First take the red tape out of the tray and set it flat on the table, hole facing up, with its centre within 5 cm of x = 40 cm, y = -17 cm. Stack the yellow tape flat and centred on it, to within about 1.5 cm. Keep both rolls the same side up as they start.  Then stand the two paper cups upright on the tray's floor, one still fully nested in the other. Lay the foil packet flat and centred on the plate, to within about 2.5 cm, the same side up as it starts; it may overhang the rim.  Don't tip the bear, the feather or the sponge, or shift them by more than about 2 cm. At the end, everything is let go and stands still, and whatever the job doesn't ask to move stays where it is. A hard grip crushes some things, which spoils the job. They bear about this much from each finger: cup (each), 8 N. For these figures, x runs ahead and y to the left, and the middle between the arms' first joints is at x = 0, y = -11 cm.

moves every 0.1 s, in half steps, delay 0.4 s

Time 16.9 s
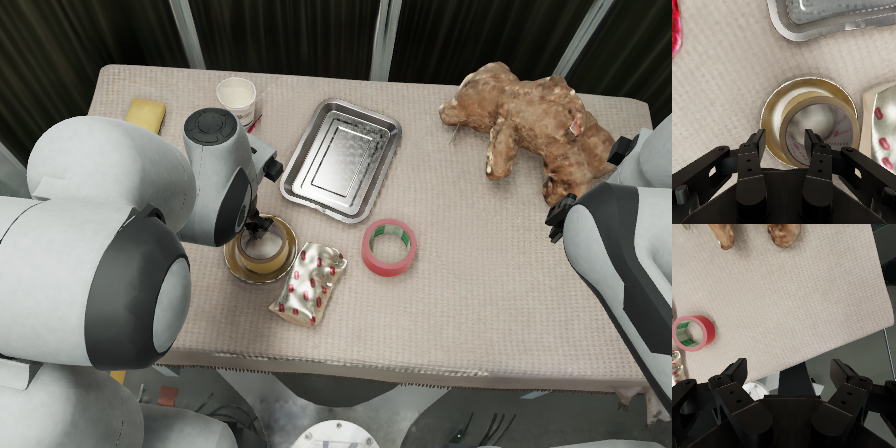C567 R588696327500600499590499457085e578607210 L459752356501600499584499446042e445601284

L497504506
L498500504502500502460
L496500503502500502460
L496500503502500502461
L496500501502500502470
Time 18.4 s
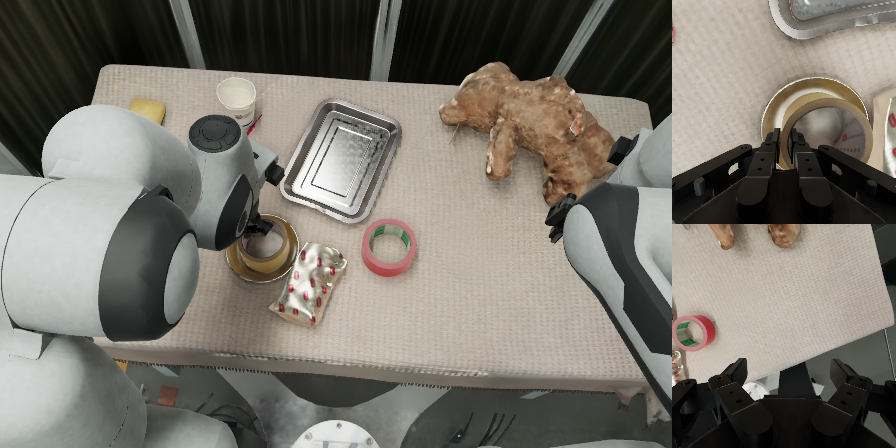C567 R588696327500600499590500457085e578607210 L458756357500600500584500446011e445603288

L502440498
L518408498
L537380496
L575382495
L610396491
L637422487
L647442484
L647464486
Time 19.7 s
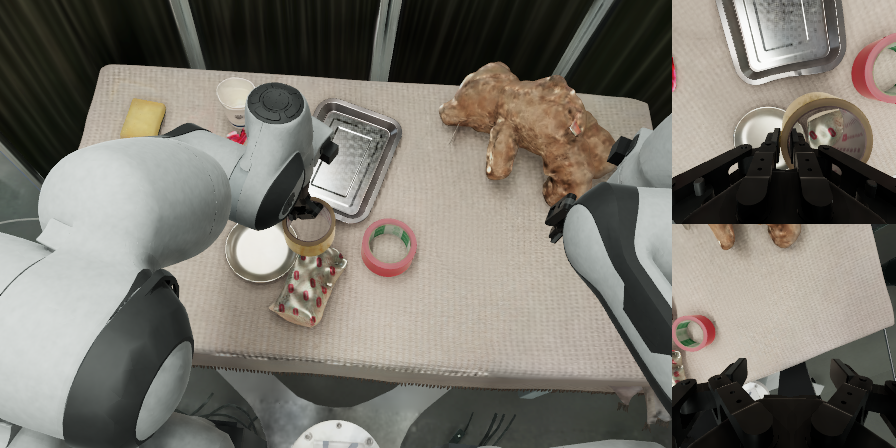C567 R588696327500600499590500457085e578607210 L482736358500600502583502444011e448599274

L617540502494498501490
L596544504496498501490
L562532508
L537516509
L521502507
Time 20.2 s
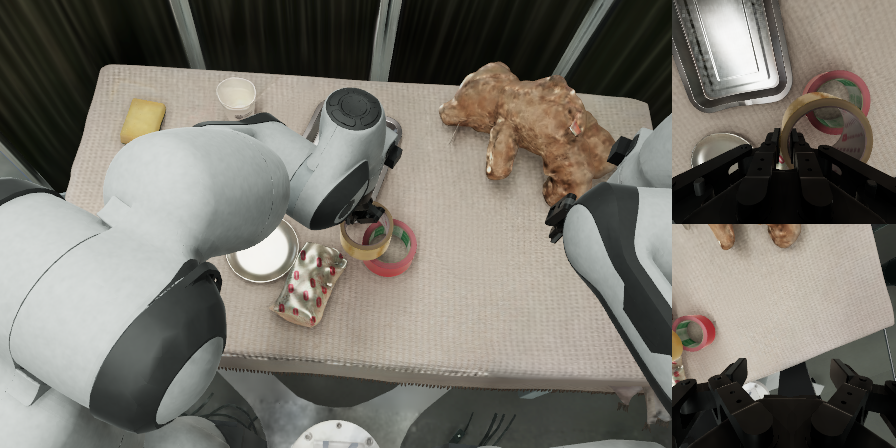C567 R588696327500600499590500457085e578607210 L507737357501600502584500445011e454601281

L515492506
L514488504
L512488503
L510490501
L508492497
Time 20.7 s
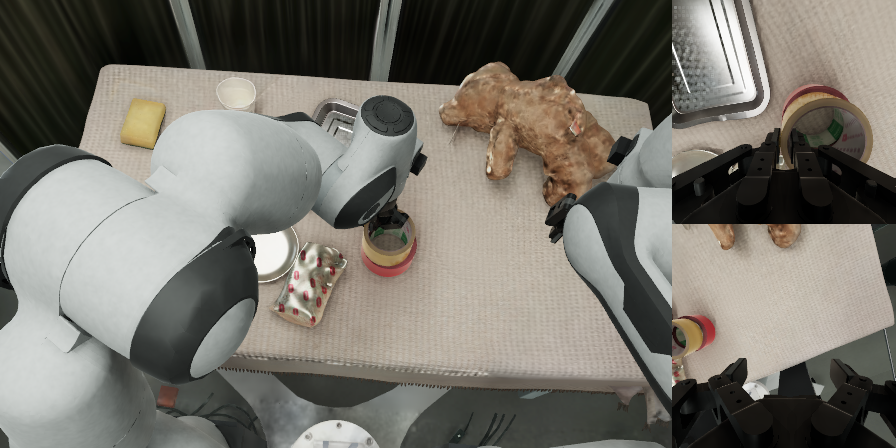C567 R588696327500600499590500457085e578607210 L515744357500600499584500445011e458605289

L505496495
L501498494
L497498496
L496498498
L494498497
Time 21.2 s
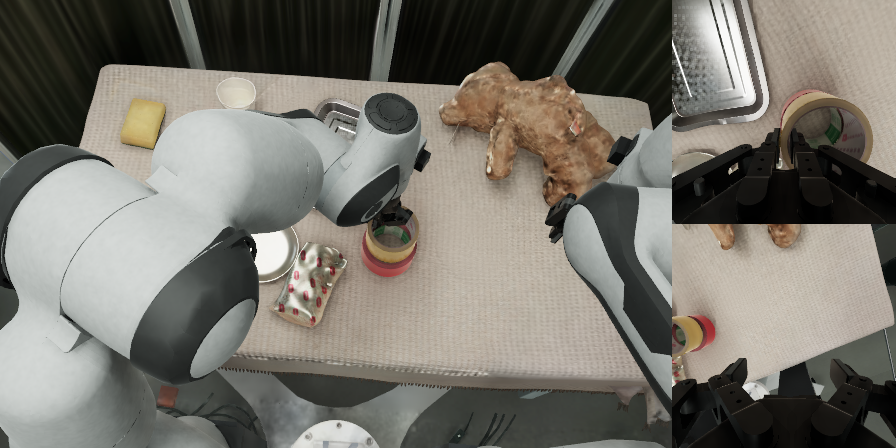C567 R588696327500600499590500457085e578607210 L517742358501600501584500446011e459605289

L494498497
L496498498
L496498500
L498496500
hold
hold
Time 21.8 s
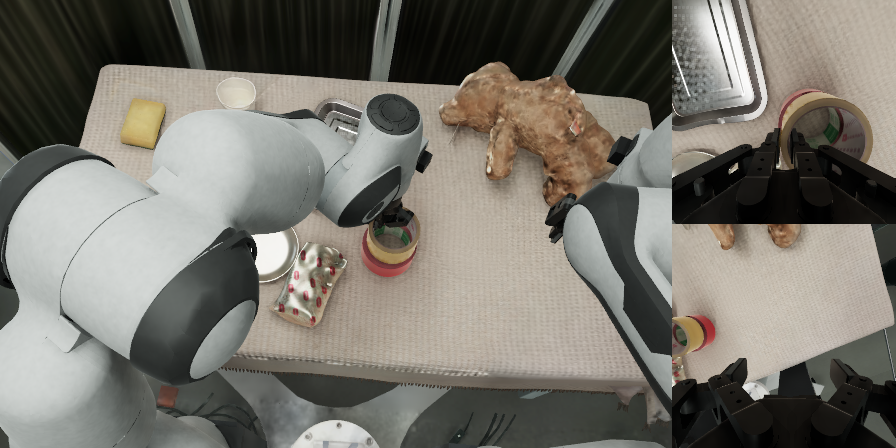C567 R588696327500600499590500457085e578607210 L517742357500600500584500446011e459605289

hold
hold
hold
hold
hold
L500508502
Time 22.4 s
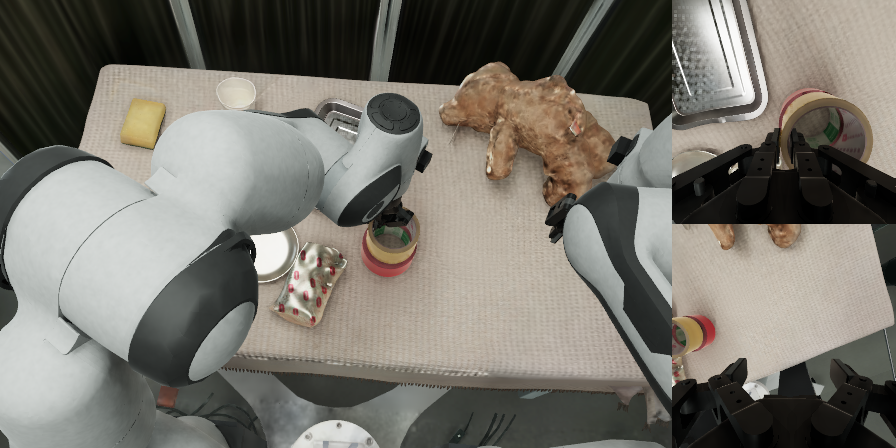C567 R588696327500600499590500457085e578607210 L517742357500600500584500446011e458605288

L501514504
L503518504
L503524506
L505524507
L505524509
L507522509500498500530
L507518511500498498530
L509516511500498498528
L509516511500500498520
L509516509500500498512
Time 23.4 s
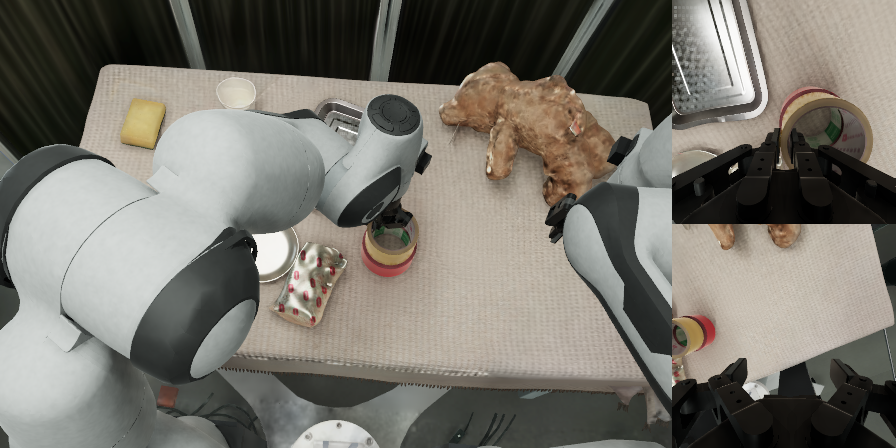C567 R588696327500600499590500457085e578607210 L516743357499600500584501446011e459605289

L509516509
L507514507
L505510505
L504504502
hold
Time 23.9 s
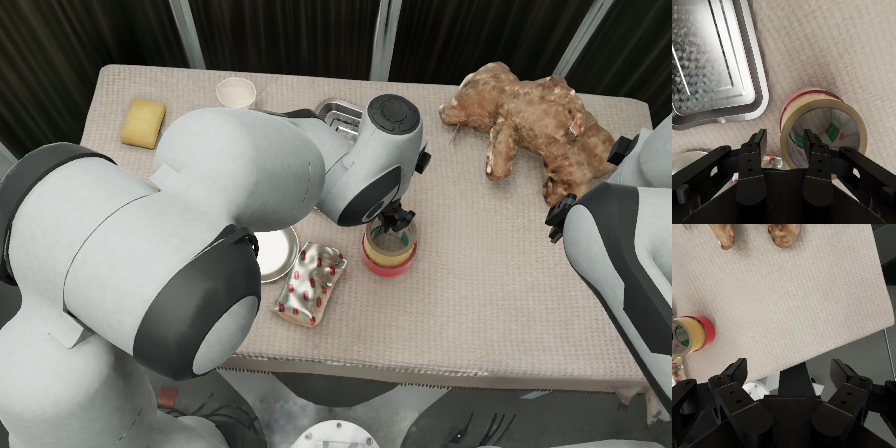C567 R588696327500600499590500457085e578607210 L517744358499600500584500446040e459606290

L500496500
L500494500
L498496500
L496464500
L494434499
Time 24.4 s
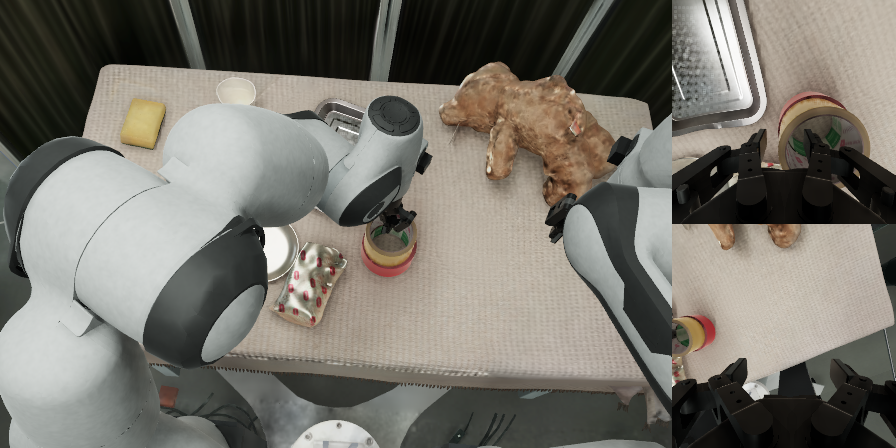C567 R588696327500600499590500457085e578607210 L518746358500600500584500446040e460607291

L464420518499502490500
L431416534498504480500
L386442556496508467540
L350472568497510461540
L334498574497512457540
L337512577500512454533
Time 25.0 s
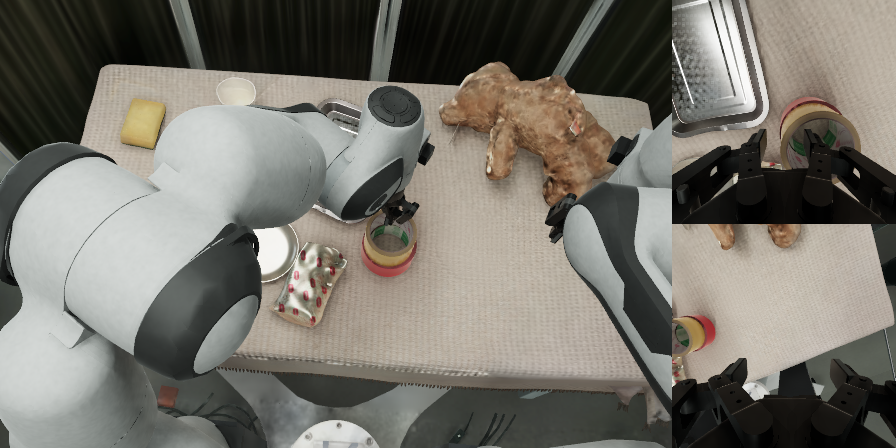C567 R588696327500600499590500457085e578607210 L518740362503600501584498446040e458605289

L349516578502512454525
L361518580501514456517
L372518589518512466509
L377516600537510474500
L380516604550508484500
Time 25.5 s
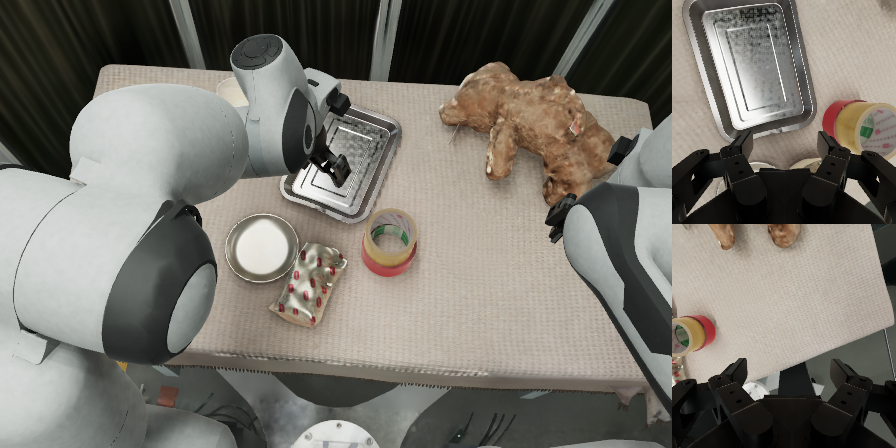C567 R588696327500600499590500457085e578607210 L491735377527596500579477443072e449604289

L376516604560504491500
L375516601561502493500
L373516599561502495500
L395516586551502496500
L414512576541502497500
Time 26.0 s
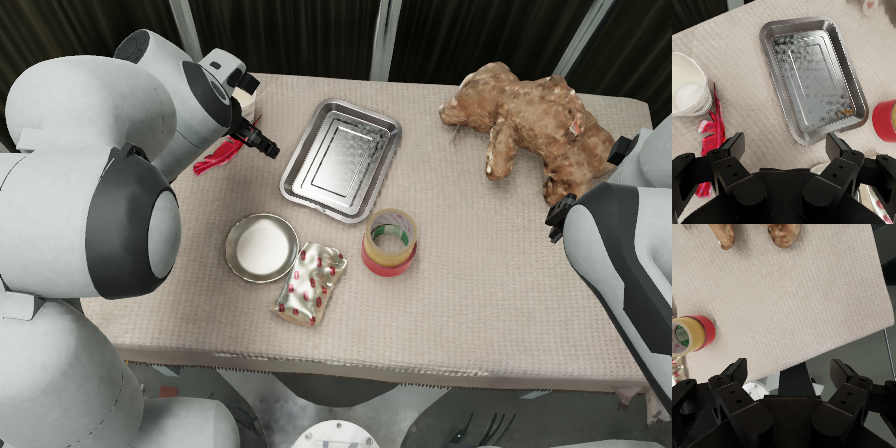C567 R588696327500600499590500457085e578607210 L463738394542589516573477436085e439607296

L455508555527502497500
L485502536516502498500
L505498523510502497500
L510496513508502499500
L509496511506500499500
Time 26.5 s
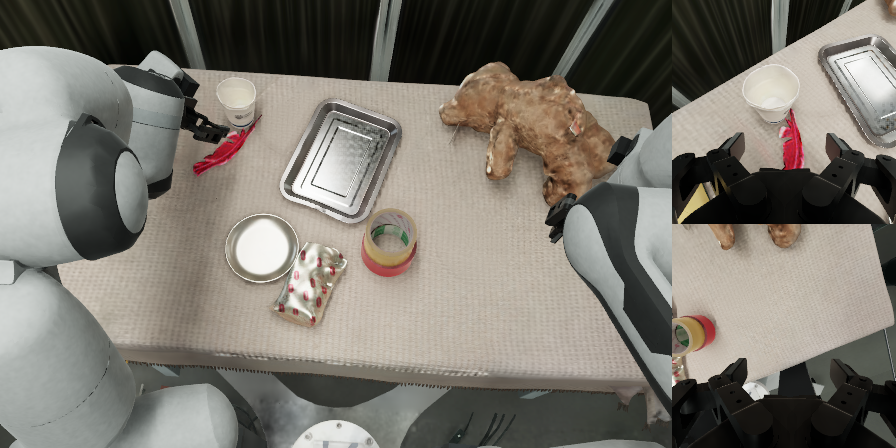C567 R588696327500600499590500457085e578607210 L440740409543580542573496432085e431611303

L505496509506500499500
L501498506
L498500504
L496502501
hold
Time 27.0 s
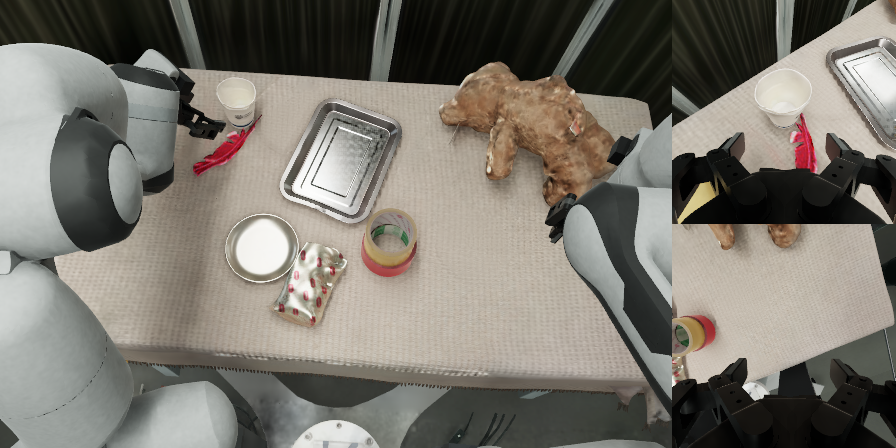C567 R588696327500600499590500457085e578607210 L439740412544578545573499431085e430613305

hold
hold
hold
hold
hold
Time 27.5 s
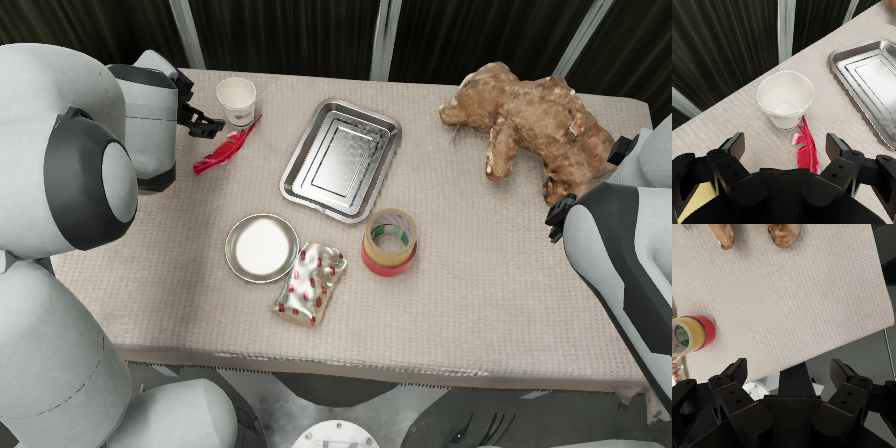C567 R588696327500600499590500457085e578607210 L439740412544577547573500431085e429613305

hold
L511518511
L521536523
L532554534
L539568541
L539570543
L535566543
L527554540
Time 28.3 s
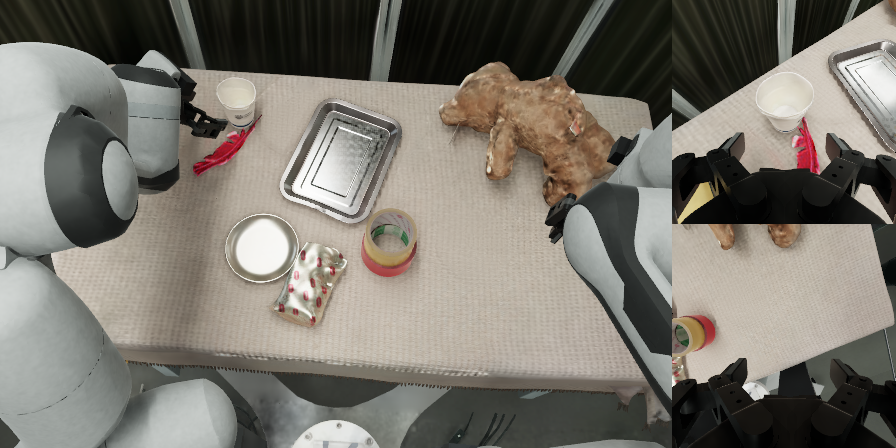C567 R588696327500600499590500457085e578607210 L440742414544576547573500431085e428615307

L520542535
L516534530
L517530528
L513520522
L510514515
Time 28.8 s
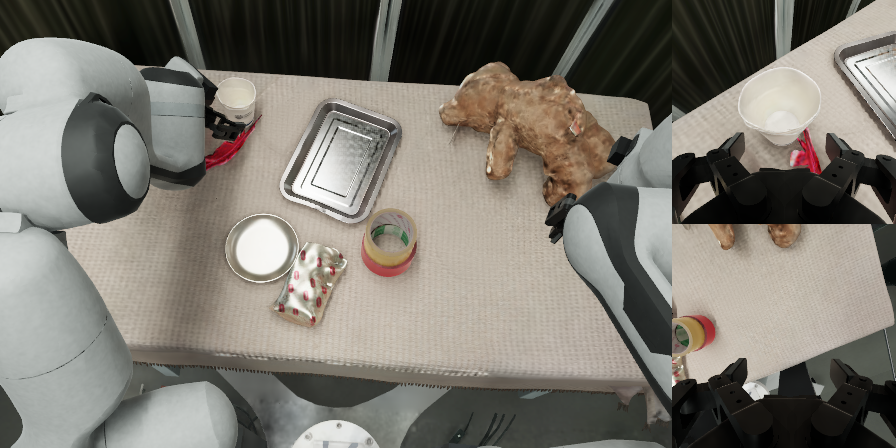C567 R588696327500600499590500457085e578607210 L447753419545577546572499431085e428623316

L505506511
L503502506
L501500504500500502481
L501500504500500502481
L502500502500500502484
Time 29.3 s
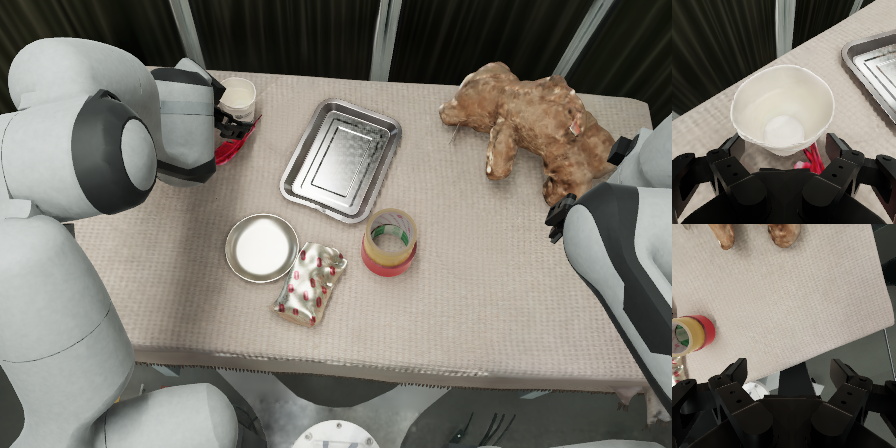C567 R588696327500600499590500457085e578607210 L449758422545576546573499431085e428627320

L502502502500500502493
hold
hold
hold
hold
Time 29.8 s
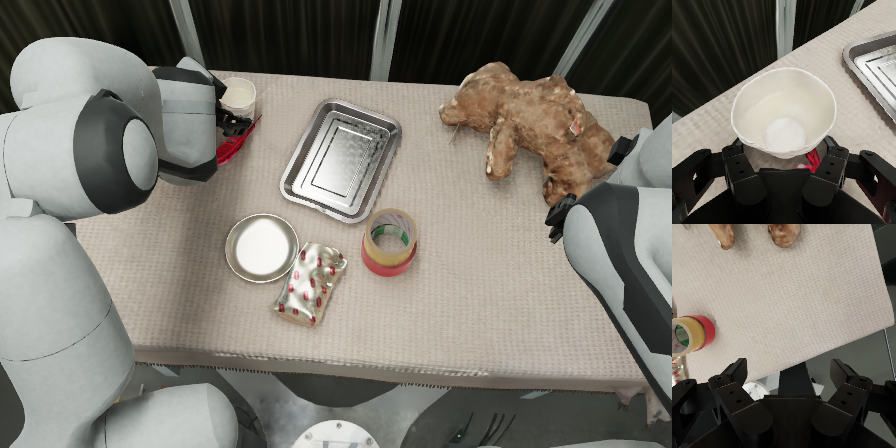C567 R588696327500600499590500457085e578607210 L449757423544577547573500431066e428627320

hold
hold
hold
R468516500502500502500 L505486495
R436532500503500504500 L505472489
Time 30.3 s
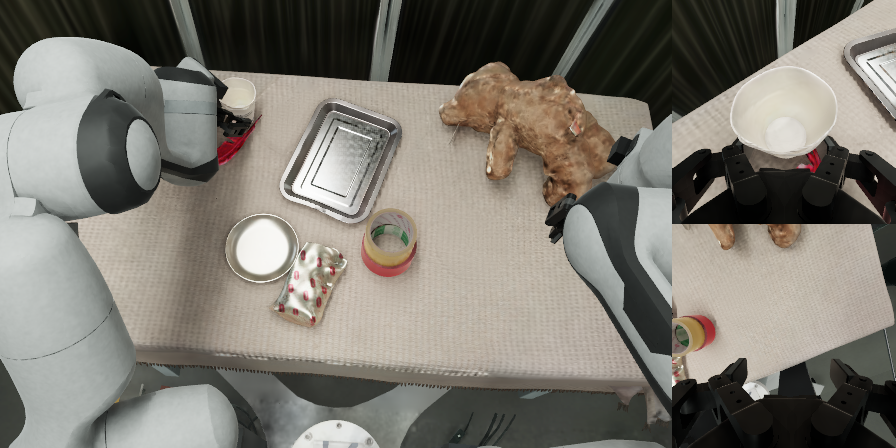C567 R588696327500600499590500457085e578607210 L449758423544577546573500431066e428628320

R387554500505500507500 L506460485
R352570504507502509500 L506446481
R332580503507502509500 L509422475
R328584503507504509500 L512400471
R330586503507504509500 L548410452498514500500
R332586505507504509500 L583428436496528500500
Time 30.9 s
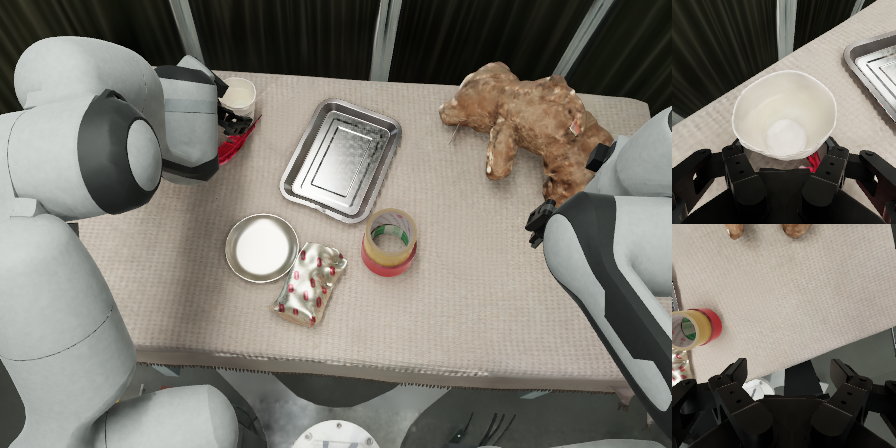C567 R579700326497600499591502458085e578607210 L449756424544577547573501431066e429627319

R332588507507504509500 L613458417494538499500
R332590507505504509500 L628482409494542499500
R330592507503504508500 L632494410494542499500
R330594509503504508500 L630498411496544500500
R327596511503504508500 L628496413498546500500
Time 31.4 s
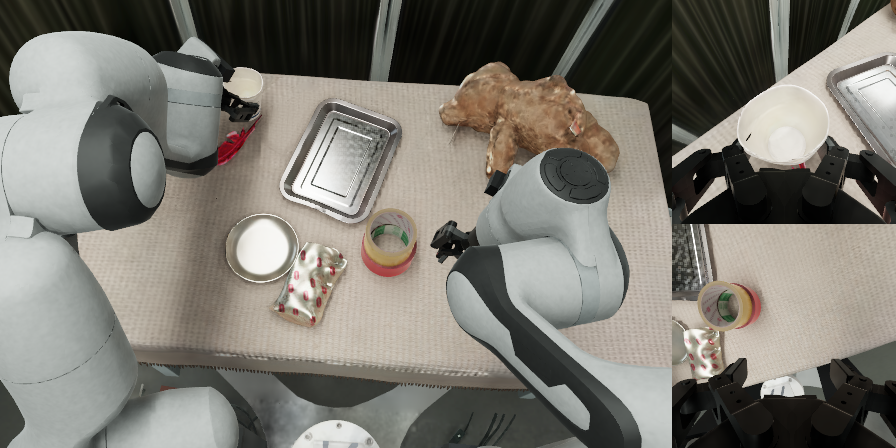C567 R547714325491599504591510459085e580605217 L457744423546576546569502428066e433620314

R327598513503504508500 L623494415498546502500
R325598517503504506500 L619502418500548502500
R324598521503504506500 L613510421500548502500
R348588521501506504500 L583528436500536500500
R372580522502504502500 L553544450498524500500
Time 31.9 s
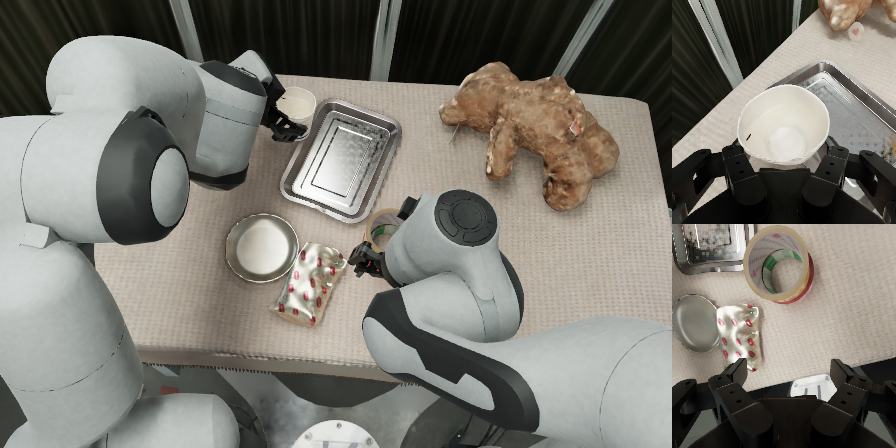C567 R517728323483598508590519460085e574599237 L482744411556576532550500413066e439617312

R418558526 L523542465498514500500
R452538528 L505530478500510500500
R474522527 L499514488502506500500
R483512522 L499502494
R486508518 L498496498
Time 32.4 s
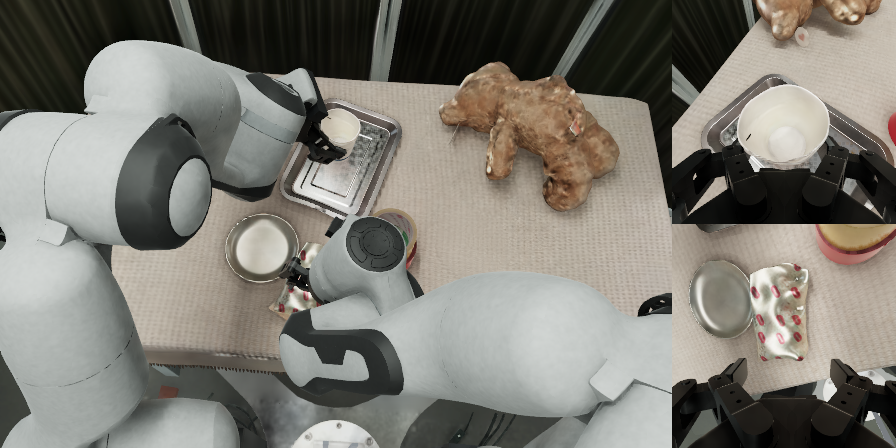C567 R491741321478597508588523458085e554598258 L501748402561577520531500405066e444618312

R488508515 L498496498
R493508509 L498496498
R496508503 L499496496
R498504502 L497498496
L497500494
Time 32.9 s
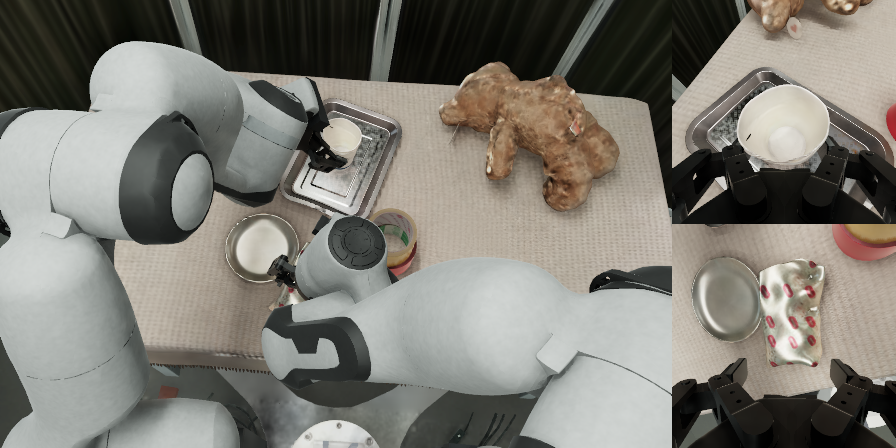C567 R487744324478597509588523458085e548600262 L501751400561577518529499404066e444620314

L499502494
R502496500 L499502494
R502496500 L499502494
R502496498 L499500496
R502496498
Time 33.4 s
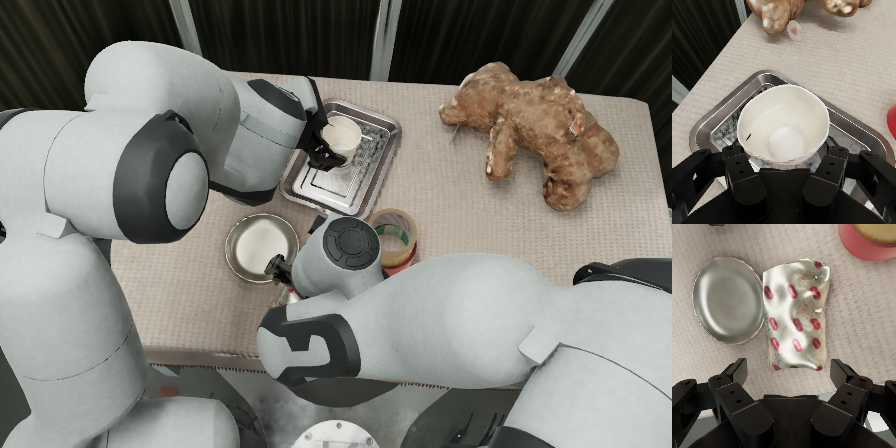C567 R486745325479597510588523458085e546601264 L501750400562576519528500404066e443620314

R500496498
R500496498
R500496498
R502496498
R502496498
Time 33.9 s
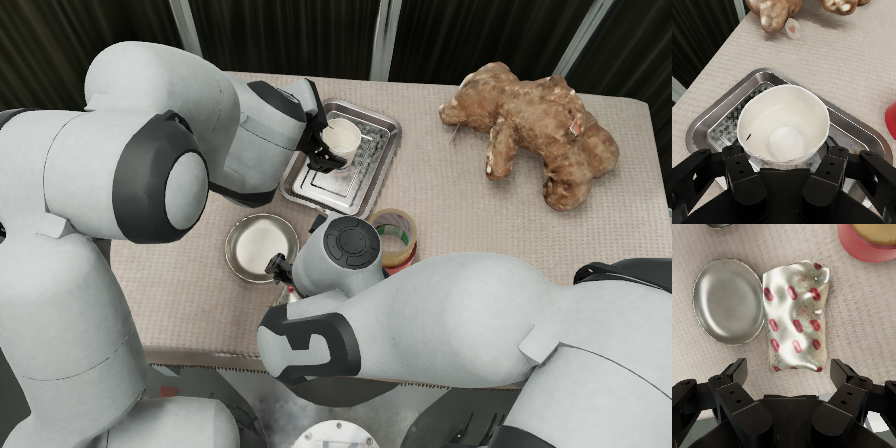C567 R486745325479597510588524458085e546601264 L501751399562577518528500404066e443620314

R502496498
R502498498
R502500496
R502500496
R504502497
R504502497
R504502497
R502500496
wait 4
L500508500
L500514500
L500522500
L502526502
L501532504500500500519
